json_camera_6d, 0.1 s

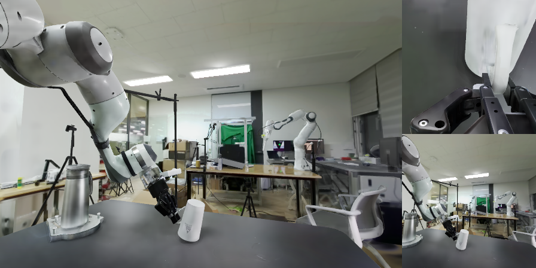R -102 340 654, 56 79 -25, -28 -10 -95, 17. Camera 353, 0 -100 8
{"arm": {"position": [-0.102, 0.340, 0.654], "rotation": [0.779, -0.606, -0.162, -0.280, -0.105, -0.954], "gripper": 0.017}}

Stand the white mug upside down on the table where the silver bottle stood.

{"arm": {"position": [-0.096, 0.355, 0.672], "rotation": [0.677, -0.724, -0.134, -0.276, -0.080, -0.958], "gripper": 0.000}}
